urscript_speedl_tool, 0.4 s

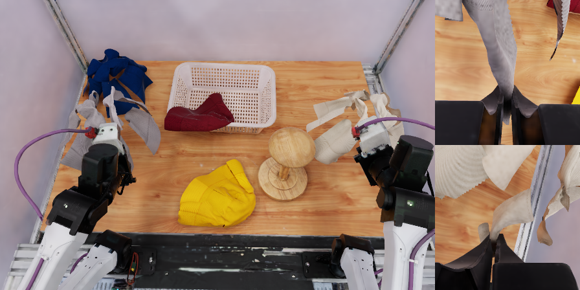R 377 720 375, 7 57 82, 86 -45 25, 6. L -256 752 387, -2 54 84, 100 -6 7, 7. Camera 951, -2 86 51, 100 2 0

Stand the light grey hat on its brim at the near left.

speedl(in_tool([-0.109, -0.057, 0.007, -0.02, -0.12, 0.17]), a=5) # right
rq_move(255) # right
speedl(in_tool([-0.115, 0.000, 0.005, 0.01, -0.08, -0.06]), a=5) # left
rq_move(255) # left
